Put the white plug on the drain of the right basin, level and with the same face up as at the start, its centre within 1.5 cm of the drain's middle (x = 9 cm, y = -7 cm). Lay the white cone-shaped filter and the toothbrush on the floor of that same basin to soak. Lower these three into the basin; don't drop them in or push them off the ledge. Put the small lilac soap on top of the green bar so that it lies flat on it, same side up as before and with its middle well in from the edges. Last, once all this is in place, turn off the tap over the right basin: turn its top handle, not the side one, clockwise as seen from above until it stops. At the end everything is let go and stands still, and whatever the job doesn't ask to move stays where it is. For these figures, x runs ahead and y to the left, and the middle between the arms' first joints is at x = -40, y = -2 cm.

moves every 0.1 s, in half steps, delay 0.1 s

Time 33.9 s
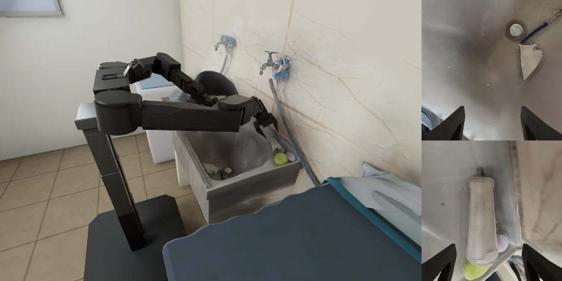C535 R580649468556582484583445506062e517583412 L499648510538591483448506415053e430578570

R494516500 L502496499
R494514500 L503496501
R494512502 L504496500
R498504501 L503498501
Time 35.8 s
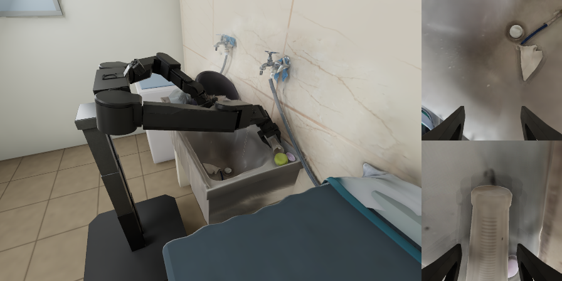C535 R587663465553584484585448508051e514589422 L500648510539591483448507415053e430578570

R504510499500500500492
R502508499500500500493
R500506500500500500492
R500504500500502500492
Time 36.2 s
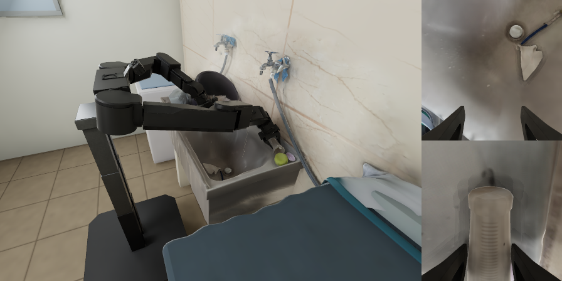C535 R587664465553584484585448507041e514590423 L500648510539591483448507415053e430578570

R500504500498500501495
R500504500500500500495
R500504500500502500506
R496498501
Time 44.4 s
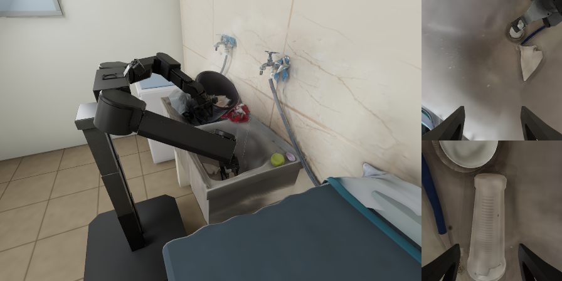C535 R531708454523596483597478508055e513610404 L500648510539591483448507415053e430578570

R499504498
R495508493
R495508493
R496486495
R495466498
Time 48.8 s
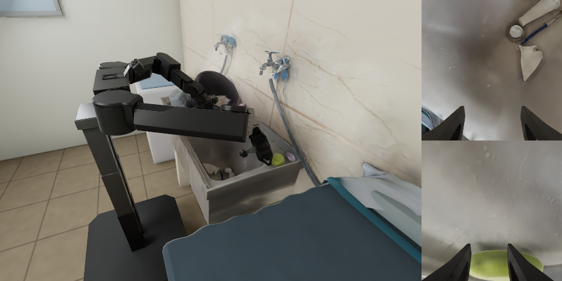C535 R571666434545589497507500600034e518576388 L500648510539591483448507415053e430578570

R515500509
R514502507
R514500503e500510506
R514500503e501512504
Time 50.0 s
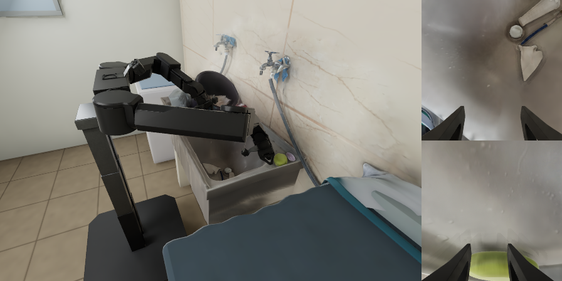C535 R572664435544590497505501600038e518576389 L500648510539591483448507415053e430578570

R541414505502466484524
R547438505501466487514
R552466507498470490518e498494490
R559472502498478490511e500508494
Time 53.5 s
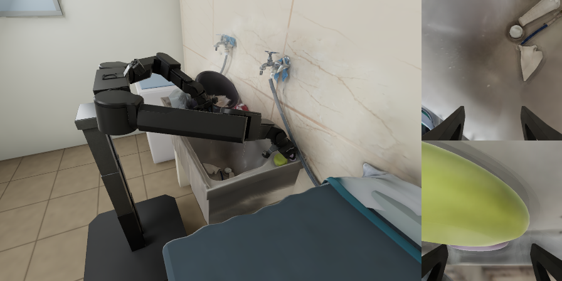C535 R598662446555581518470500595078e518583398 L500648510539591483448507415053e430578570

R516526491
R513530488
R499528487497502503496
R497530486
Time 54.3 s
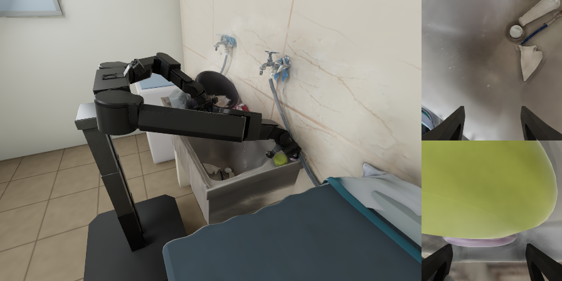C535 R602662446558580518472499596069e518585402 L500648510539591483448507415053e430578570

R486530493
R486530493
R488530492497500503495
R488530492497500503495
R486530493498500505492
R485530495498498505492
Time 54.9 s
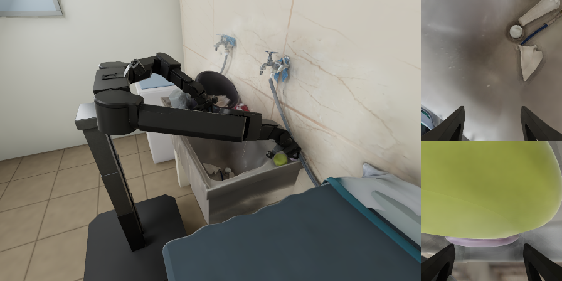C535 R603662445558579517472500596064e518585401 L500648510539591483448507415053e430578570

R486530497498498505492
R485530500498498505492
R483530500498498505492
R482530503498498505492
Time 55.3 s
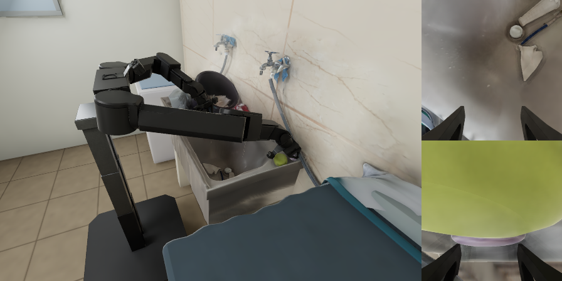C535 R603662444559579516473500596051e518586401 L500648510539591483448507415053e430578570

R481530506499496507492
R481530506499496507492
R481530506498496505492
R481530506498498505492
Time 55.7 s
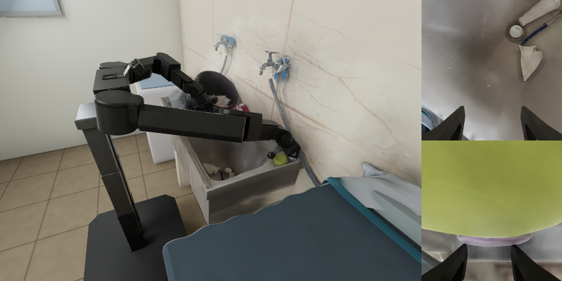C535 R604662444559579516473500596041e518586401 L500648510539591483448507415053e430578570

R481530506498498505492
R480530508499496507492
R480530508499496507492
R481530507498496505492
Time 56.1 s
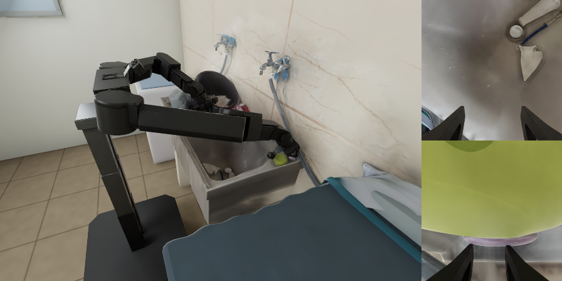C535 R604662444559579516473501596028e518586401 L500648510539591483448507415053e430578570

R480528508498496505492
R480530508498496505492
R480530508499496507492
R480530508499496507492
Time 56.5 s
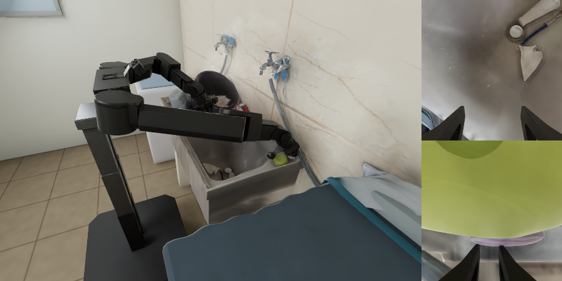C535 R604662444559579516473501596017e518586401 L500648510539591483448507415053e430578570

R481528506498498505493
R481528506498498505495
R480528508498496505495
R480528508499496507495
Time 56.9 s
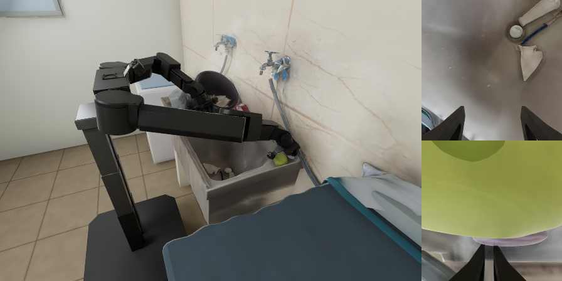C535 R604662444559579516473501596006e518586401 L500648510539591483448507415053e430578570

R479528506499496507500
R480528504499498507500
R482526503498498505500
R484524502
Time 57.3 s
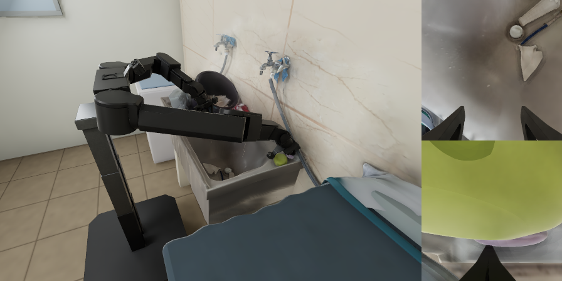C535 R603662445559579517472501596000e518586401 L500648510539591483448507415053e430578570

R484518502499498507500
R484510502498498505500
R482500503
R483490505
R486478502
R491466495
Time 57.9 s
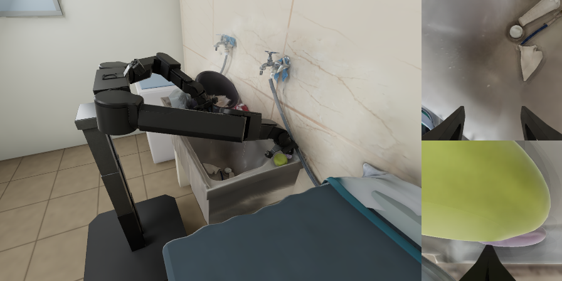C535 R600662446557581516471501596000e518585400 L500648510539591483448507415053e430578570

R488452487502510499500
R489438478501522497500
R485436480502526495500
R485436489506528493500
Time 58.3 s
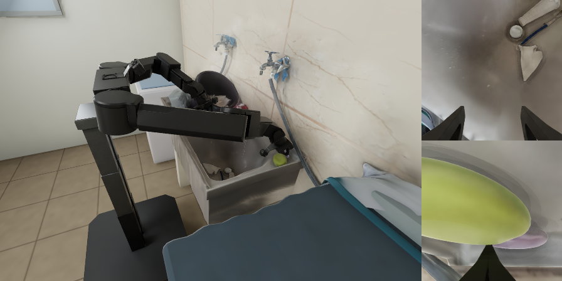C535 R594661443555583508481503598000e518582397 L500648510539591483448507415053e430578570

R495450498507516495500
R497458493504514494500
R500456478503524492500
R497458486504520494500
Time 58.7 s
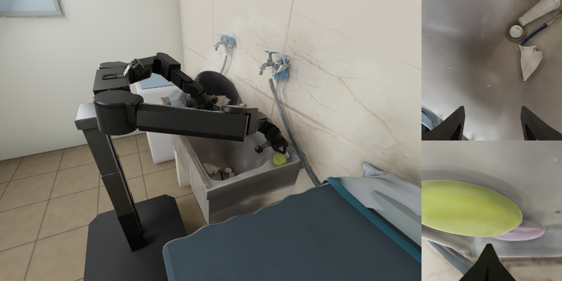C535 R590658441557582501495502600000e518580395 L500648510539591483448507415053e430578570

R506462493505512496500
R507468491505510496500
R507468484502514495500
R503468486502514495500
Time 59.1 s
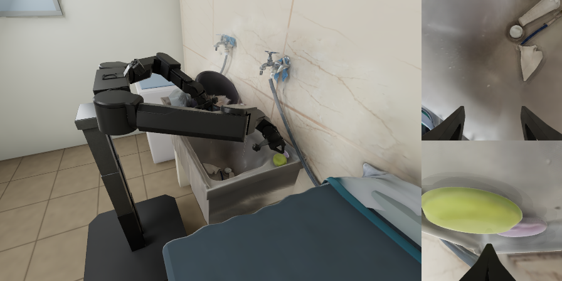C535 R587656440557582496504502600000e518580394 L500648510539591483448507415053e430578570

R501468487502514495500
R499472487503514497500
R504476488503512497500
R508480488503508497500
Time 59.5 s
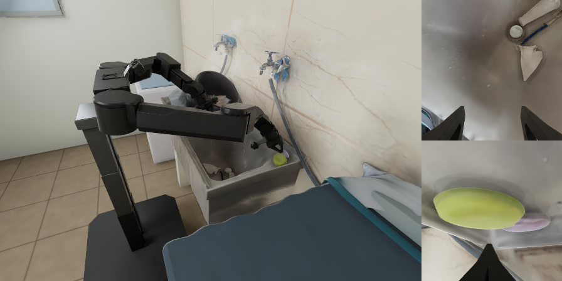C535 R585654439557582492511502599000e518580393 L500648510539591483448507415053e430578570

R509482490
R511482491
R513482488
R513480488
R513482488
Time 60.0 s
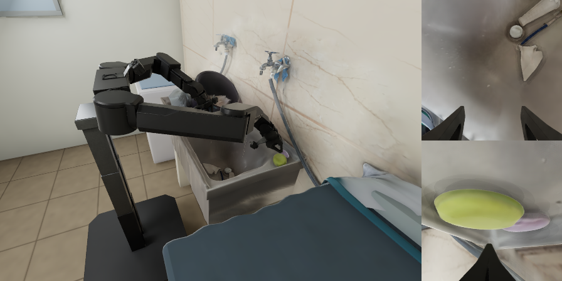C535 R585654439557582492513501599000e518580393 L500648510539591483448507415053e430578570

R510484492
R507488497
R506488500
R506490500
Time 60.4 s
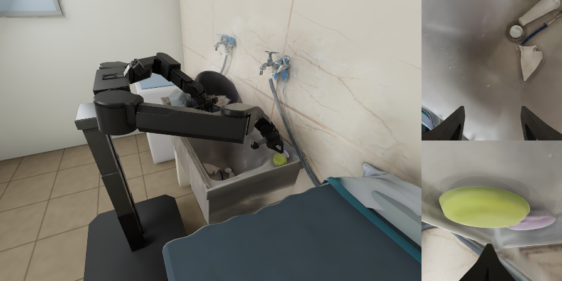C535 R585654438557581491514501599000e518580392 L500648510539591483448507415053e430578570

R504492500
R502496499
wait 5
R500492506500488506540
R499486513501476513540
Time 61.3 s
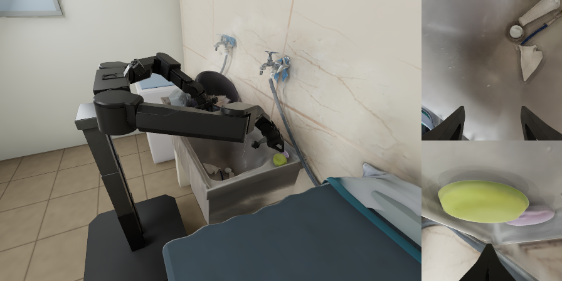C535 R585653439556582493512500599005e518578392 L500648510539591483448507415053e430578570

R507478512496472510540
R509484516496472510540
R508492520496474510540
R511492522496476510528
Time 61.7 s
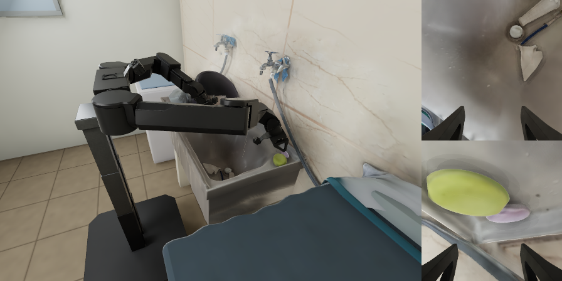C535 R586649443548588504493499600067e518572393 L500648510539591483448507415053e430578570

R507492519495484504512
R509500516496490501500
R507512517498488505500
R510516513495488504500
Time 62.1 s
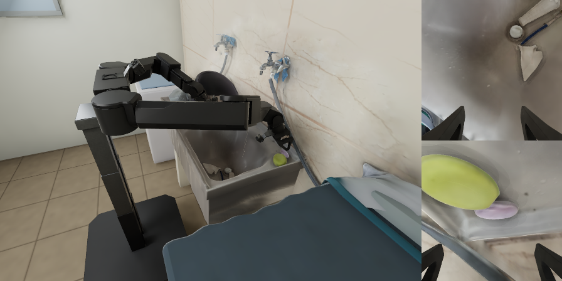C535 R588648446543590510482498598086e518570395 L500648510539591483448507415053e430578570

R503518507494494502500
R501522502
R499526503
R497532503
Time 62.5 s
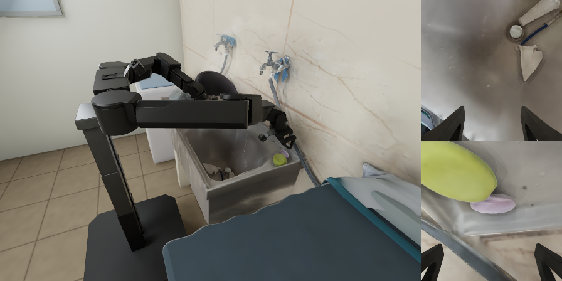C535 R591647447543590510479499598086e518571398 L500648510539591483448507415053e430578570

R493538505
R491538506
R491532504
R490526502
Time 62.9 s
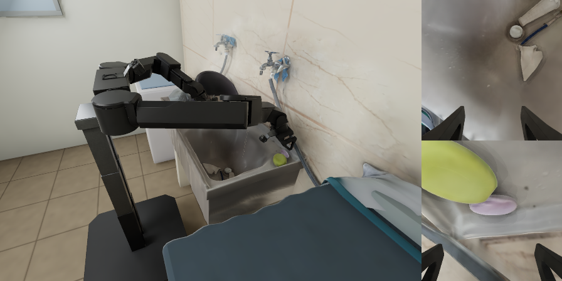C535 R591649448543590510480498598086e518572399 L500648510539591483448507415053e430578570

R490524502
R490524502
R490524502
R491520504
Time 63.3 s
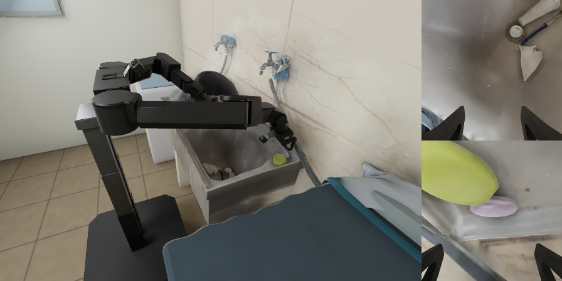C535 R591650447542590510479499598086e518573399 L500648510539591483448507415053e430578570

R495510504
hold
Re501508493
Re501508493
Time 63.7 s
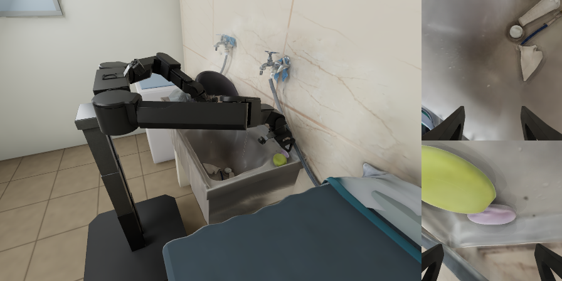C535 R590652448542590509478501598086e518574400 L500648510539591483448507415053e430578570

R496504501
hold
hold
hold
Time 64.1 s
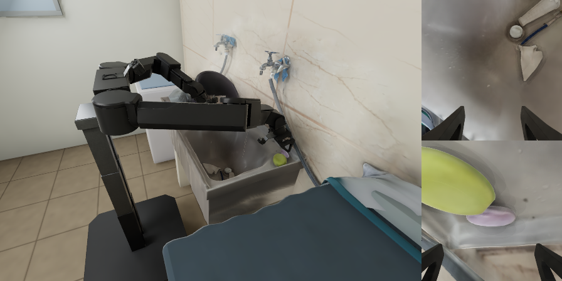C535 R590652448542590509478501597086e518575400 L500648510539591483448507415053e430578570

R507512501
R512528502500500504500
R516542496498502505500
R515542505497502503500
R515536505
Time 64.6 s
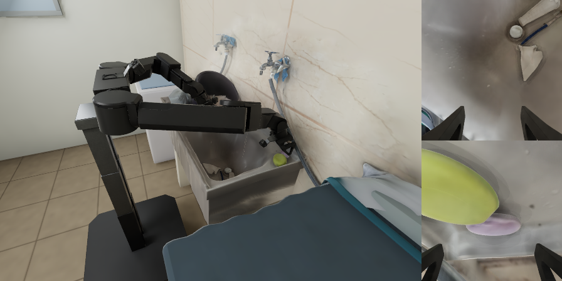C535 R592658448539592510478499598086e518579403 L500648510539591483448507415053e430578570

R518530501
R516526496
R514524497
R508518499498500501496
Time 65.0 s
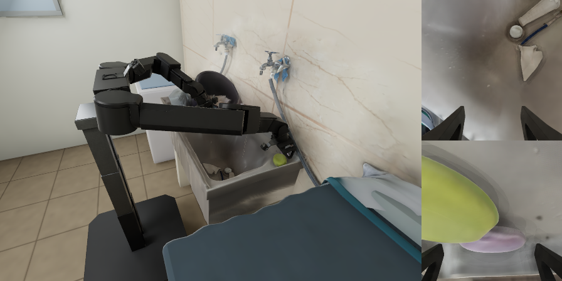C535 R595663449539592509478499598086e517584408 L500648510539591483448507415053e430578570

R506514500
R504510500499500498492
R504508499499500498493
R500506500498500501492
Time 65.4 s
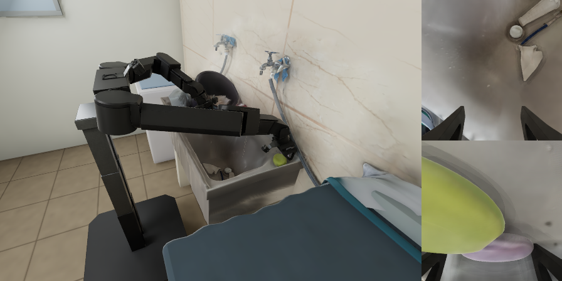C535 R596665448538592509478499598079e517586411 L500648510539591483448507415053e430578570

R500504500497500499492
R500502504497500499494
R496502506
R497502508
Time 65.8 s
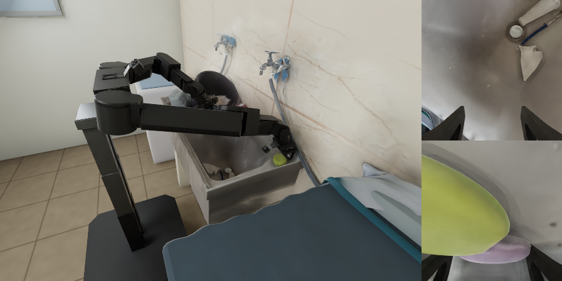C535 R596666448538592509479499598069e517586411 L500648510539591483448507415053e430578570

R498502505
hold
R500502500500500500495
R501502497500500500495
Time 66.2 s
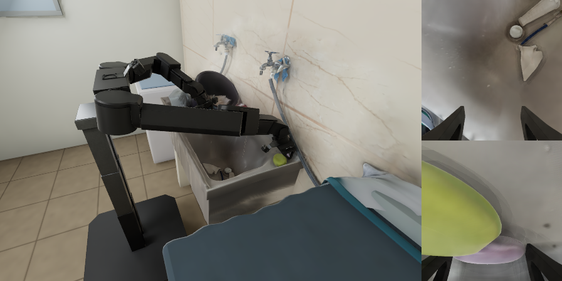C535 R596666449538592509478500598068e517587411 L500648510539591483448507415053e430578570

hold
hold
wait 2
R500500500500500500495
R500500500500500500495
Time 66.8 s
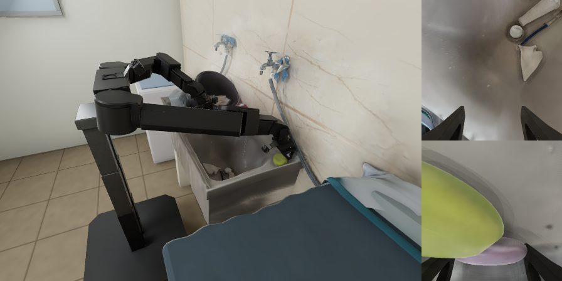C535 R596666449538592509478500598063e517587411 L500648510539591483448507415053e430578570

R500500500500500500492
R500498500500500500492
R500500500500500500495
R500498500500500500495
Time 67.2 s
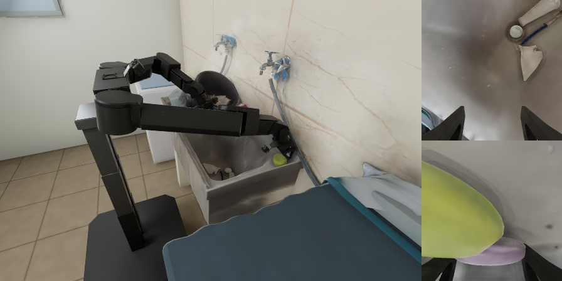C535 R596666449538592509478500598060e517587411 L500648510539591483448507415053e430578570

R500492500500500500506
R500486500
R498474501
R495468504
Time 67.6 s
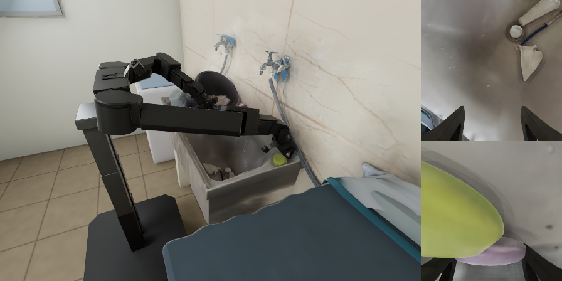C535 R595666449538592508479500598060e517586411 L500648510539591483448507415053e430578570

R494458502
R496450500
R488446492503506497500
R482446488502516499500
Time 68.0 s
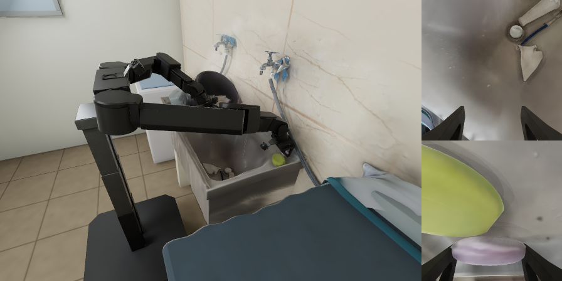C535 R594661447538592506481501598060e517582407 L500648510539591483448507415053e430578570

R474456484504522500500
R478464487504524499500
R483476496504512500500
R490480496504512499500
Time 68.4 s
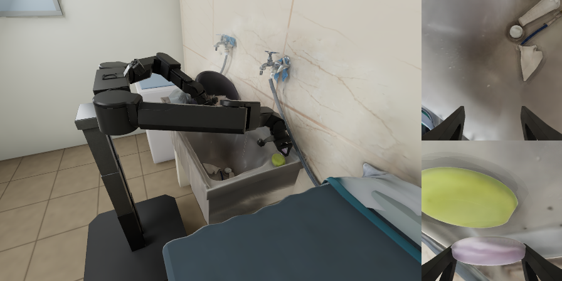C535 R589656442539592499497502600060e518578401 L500648510539591483448507415053e430578570

R490478487504520499500
R490478487504518499500
R498478494504508499500
R497480497504506499500
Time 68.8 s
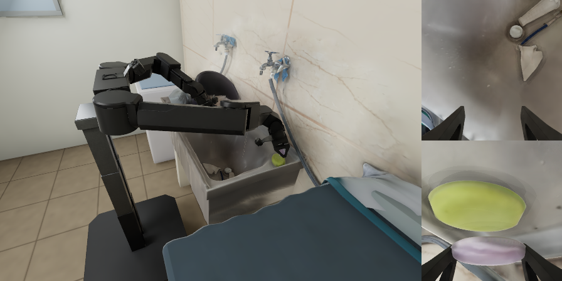C535 R587656439539592494509502600060e518577399 L500648510539591483448507415053e430578570

R497480493504510499500
R496480491504512499500
R496482491504512499500
R495484493504512499500
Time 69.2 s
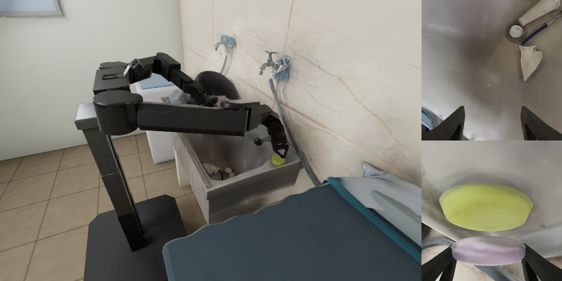C535 R586655437539592492517502599060e518577398 L500648510539591483448507415053e430578570

R496486495502508499500
R498490501
R498492501
R501492502
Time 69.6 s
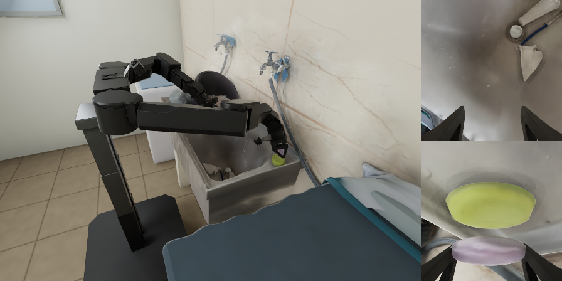C535 R585654436539592490521502598060e518577397 L500648510539591483448507415053e430578570

R499492503
R500492500
R500492500
R503490501
R503490501
R503492503
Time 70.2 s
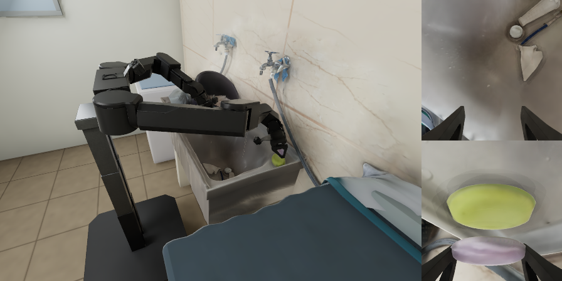C535 R585654436538592490521501598060e518577397 L500648510539591483448507415053e430578570

hold
hold
hold
R496510501
R493520503
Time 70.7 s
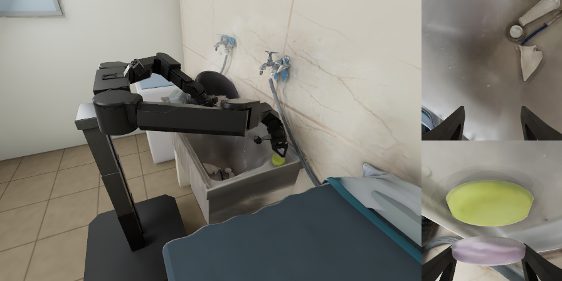C535 R585653436539592491521501598060e518577396 L500648510539591483448507415053e430578570

R490528502
R490532502
R487536501
R489532500
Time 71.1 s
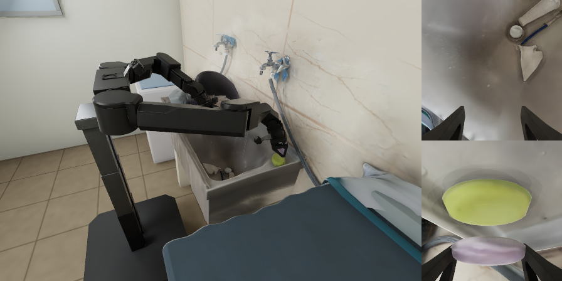C535 R586654436540591491522500598060e518577396 L500648510539591483448507415053e430578570

R492526501
R493524499
R493524499
R493524499
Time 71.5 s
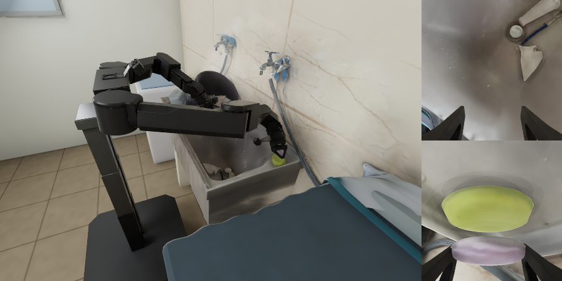C535 R585655436540591491521500598060e518578396 L500648510539591483448507415053e430578570

R495520498
R495520498
R495520498499500503518
R495520498499500503518
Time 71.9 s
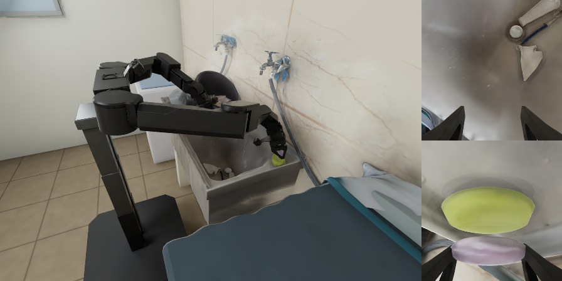C535 R585656436540591491521500598062e518579396 L500648510539591483448507415053e430578570

R493516499499500503512
R496506501
hold
hold
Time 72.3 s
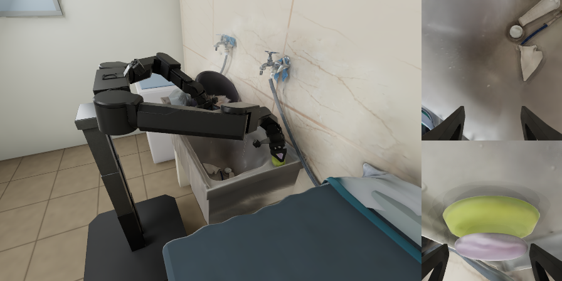C535 R585658436539592491522501598076e518580396 L500648510539591483448507415053e430578570

R498496501
R496492501
R493480503
R489470504
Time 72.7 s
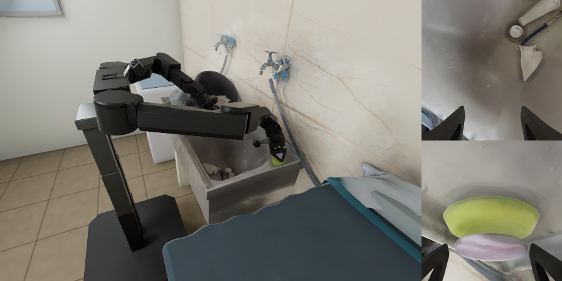C535 R584658436538592490522501598076e518579396 L500648510539591483448507415053e430578570

R486458508
R491442506
R498452501
R503472501
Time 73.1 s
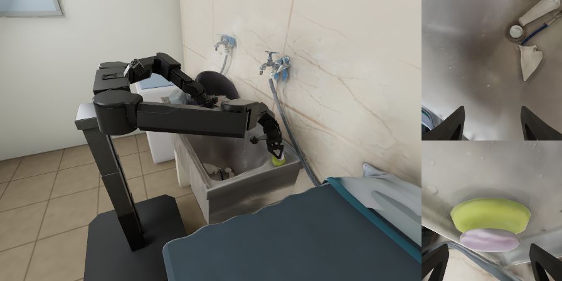C535 R581654437538592490522502598076e518577395 L500648510539591483448507415053e430578570

R502488499
R503490497
R503490497
R503490497
R503490497
R503490497
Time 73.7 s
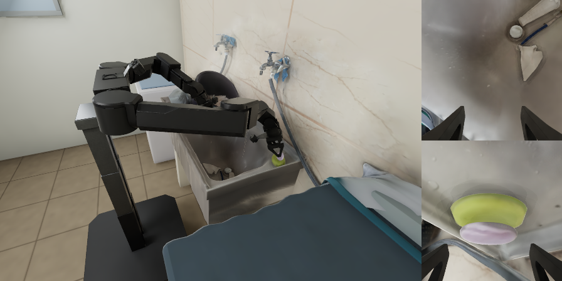C535 R581652437538592490521501598076e518576394 L500648510539591483448507415053e430578570

R502492499
hold
hold
hold
